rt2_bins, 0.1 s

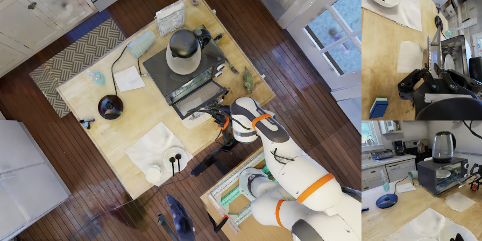R 491 -29 136, 61 39 -68, 76 -5 65, 27. Camera 493 142 1126, 3 -3 -100, -62 -78 1

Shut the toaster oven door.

0 135 127 133 129 133 128 175
